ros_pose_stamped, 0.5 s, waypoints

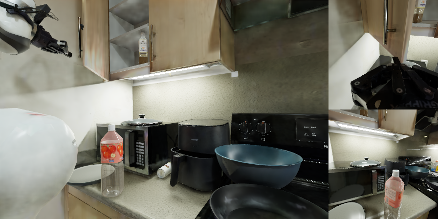R 360 441 570, 95 26 -14, 26 -97 -3, 0. Camera -39 -291 316, 86 51 0, 51 -86 -1
pose: {position: {x: 0.3598, y: 0.4405, z: 0.5701}, orientation: {x: -0.751, y: -0.090, z: -0.647, w: 0.096}}
gripper: {position: 0.0000}

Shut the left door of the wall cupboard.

pose: {position: {x: 0.4205, y: 0.4581, z: 0.5496}, orientation: {x: -0.759, y: -0.098, z: -0.639, w: 0.081}}
